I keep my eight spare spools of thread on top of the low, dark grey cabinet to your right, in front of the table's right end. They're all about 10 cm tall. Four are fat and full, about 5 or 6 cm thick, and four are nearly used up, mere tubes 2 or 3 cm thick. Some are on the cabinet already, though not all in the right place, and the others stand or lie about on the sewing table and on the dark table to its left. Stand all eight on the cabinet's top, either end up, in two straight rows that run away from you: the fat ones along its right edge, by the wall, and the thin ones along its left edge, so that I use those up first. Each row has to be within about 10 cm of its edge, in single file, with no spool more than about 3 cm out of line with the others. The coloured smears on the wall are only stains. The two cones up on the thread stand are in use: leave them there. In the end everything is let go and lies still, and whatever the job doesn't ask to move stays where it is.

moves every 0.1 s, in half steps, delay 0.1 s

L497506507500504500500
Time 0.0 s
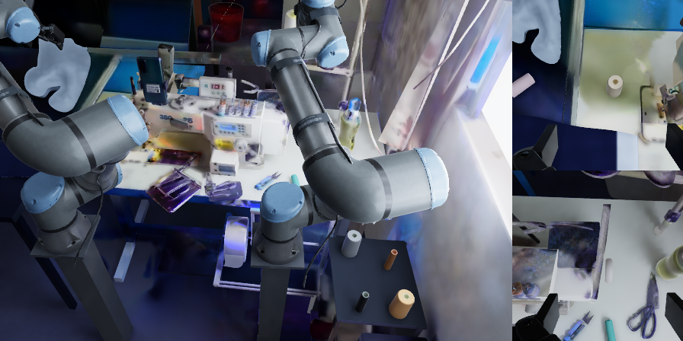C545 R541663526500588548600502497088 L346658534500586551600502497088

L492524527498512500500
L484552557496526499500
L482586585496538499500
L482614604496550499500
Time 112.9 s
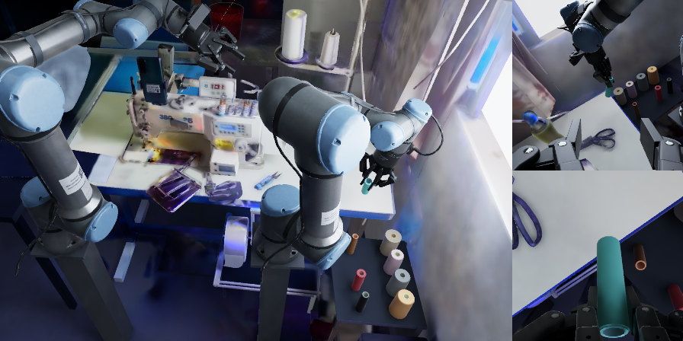C545 R598745463475597494561511422024 L493654509583547471453534418052

R513550405475532506490
R502522455488514504490
R498506488
hold
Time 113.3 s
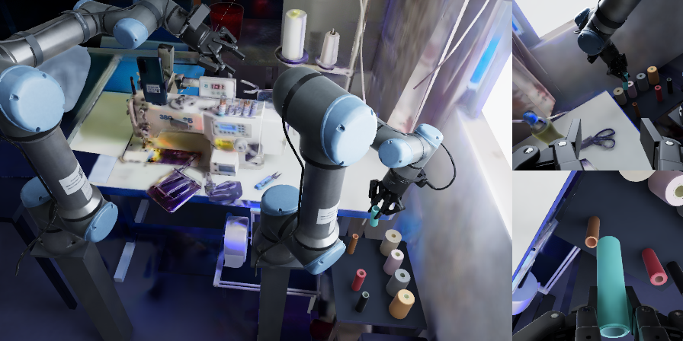C545 R600751451471595487550503413024 L493654509583547471453534418052

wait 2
R499518496498506502490
R498566486495518509490
R491626467490534518490
R475670449488544526490
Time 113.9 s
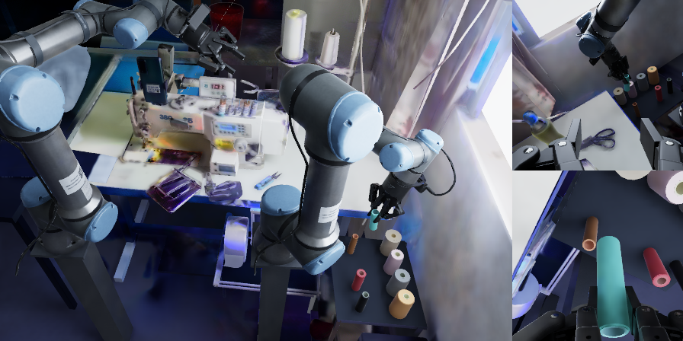C545 R600761449465593488541503409024 L493654509583547471453534418052

R457678439488548528490
R445656441487542524490
R454606458492530515490
R475548479495514509490
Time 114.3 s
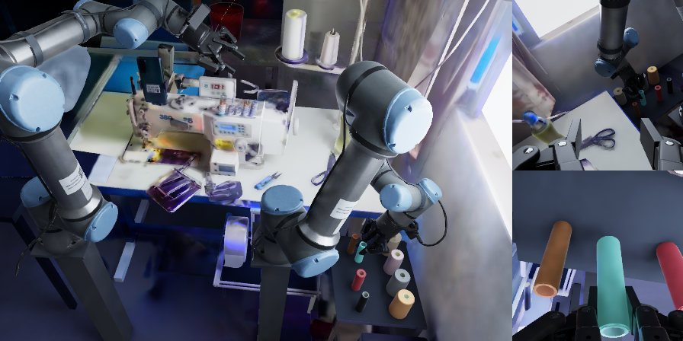C545 R591790439449586493515500401024 L493654509583547471453534418052

R493512495
hold
hold
hold
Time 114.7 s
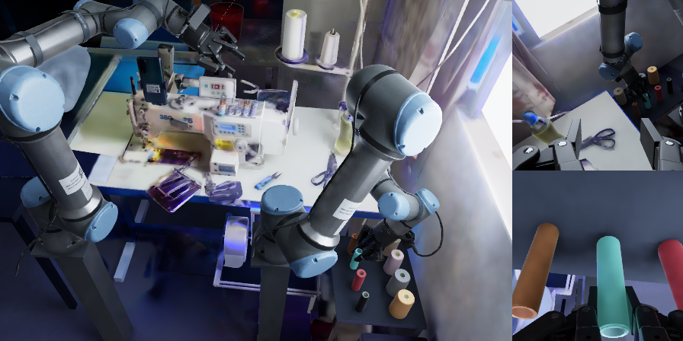C545 R591791439448585493514500401024 L493654509583547471453534418052

R500500500500500500517
R500500500500500500517
R500500500500500500517
R500500500500500500510
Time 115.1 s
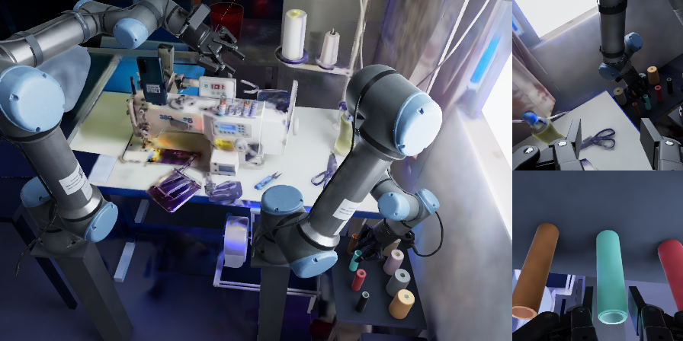C545 R591791439448585493514500401042 L493654509583547471453534418052

hold
R500498500
R500486500
R500474500
R500466500
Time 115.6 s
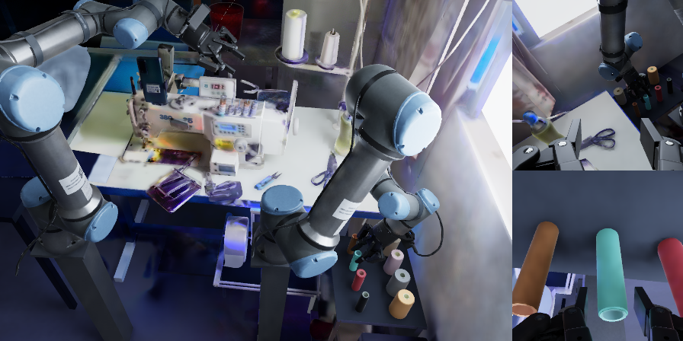C545 R591789438448585493514500401041 L493654509583547471453534418052

R500466500
R500466500
R502466502
R502470502
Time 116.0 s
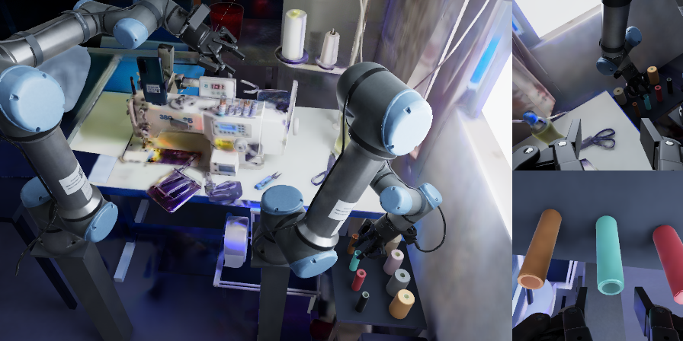C545 R591783438448585493514500401041 L493654509583547471453534418052

R502474502
R500476500
R502472500500500498540
R502468500500500498540
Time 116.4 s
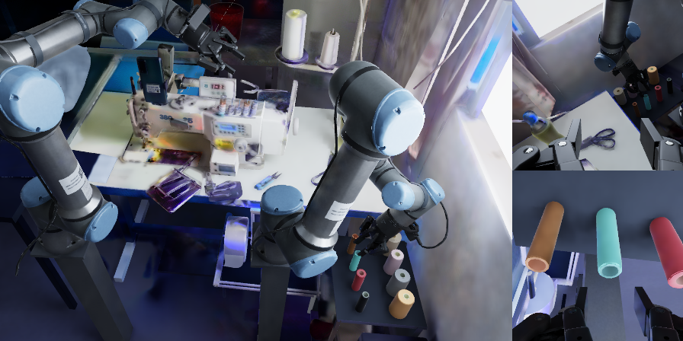C545 R591778438448585493514500401042 L493654509583547471453534418052

R502466502500500500540
R500466502500500500533
R500466502500500500521
R500466500500500500509
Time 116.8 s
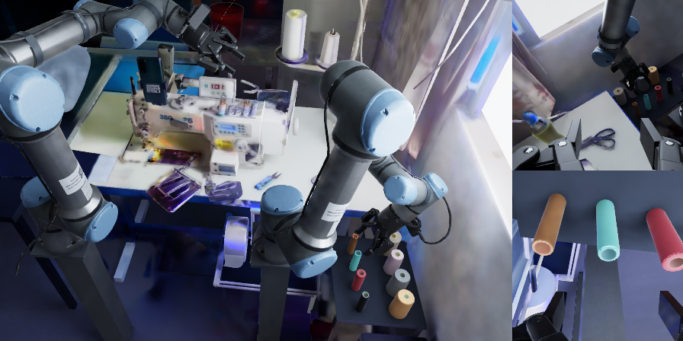C545 R591772438448585493513500401088 L493654509583547471453534418052

R502466500
R502470500
R502482502
R500494502
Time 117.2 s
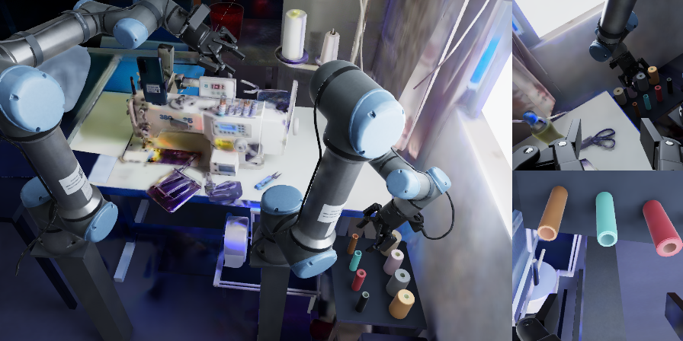C545 R591767438448585493513500401088 L493654509583547471453534418052

hold
hold
hold
hold
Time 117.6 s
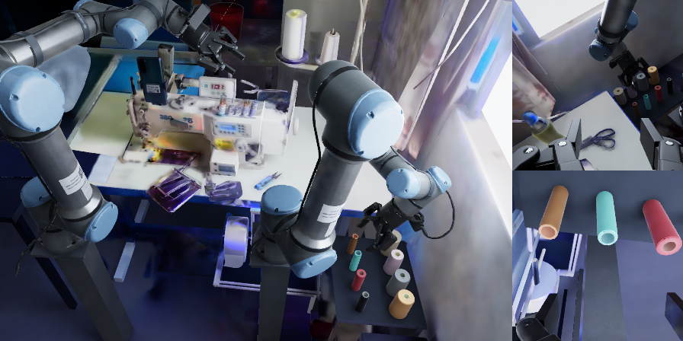C545 R591767438448585493513500401088 L493654509583547471453534418052

hold
hold
hold
hold
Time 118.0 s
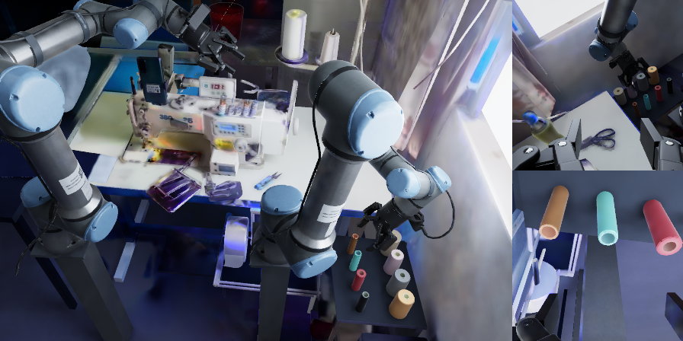C545 R591767439448585493513500401088 L493654509583547471453534418052

hold
hold
hold
hold
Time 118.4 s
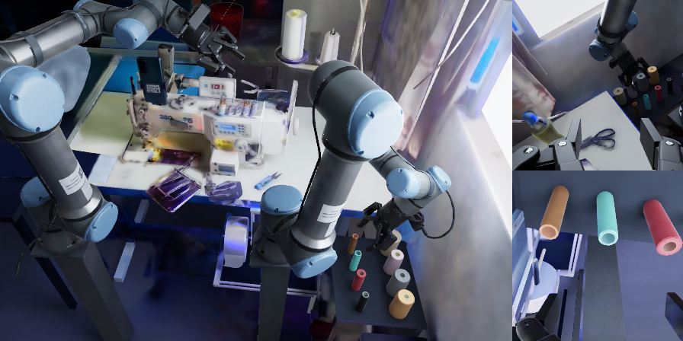C545 R591767439448585493513500401088 L493654509583547471453534418052

done
